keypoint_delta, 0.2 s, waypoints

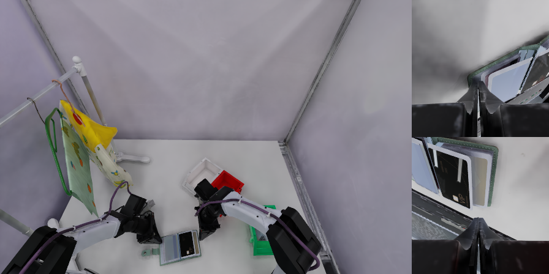R 5 822 235, -38 92 -13, 89 40 20, 0. L -167 878 235, 53 84 10, 82 -54 17, 0. Camera 893, 2 73 68, 100 -3 0

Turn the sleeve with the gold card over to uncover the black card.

R496518503498500507498501507 L500500500497503498496502498
